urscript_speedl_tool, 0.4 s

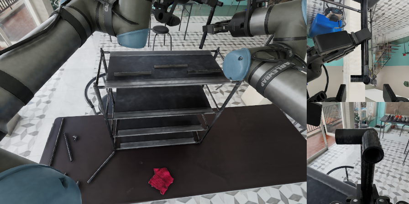R 223 240 604, -52 43 74, 82 0 58, 14. L 181 139 568, 76 32 56, -59 0 80, 56. Camera 945, 4 75 66, 100 -6 0

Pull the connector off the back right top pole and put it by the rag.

speedl(in_tool([0.003, -0.002, -0.002, 0.00, 0.00, 0.00]), a=5) # right
rq_move(255) # right
speedl(in_tool([-0.003, -0.001, 0.001, -0.02, -0.02, -0.02]), a=5) # left
rq_move(93) # left
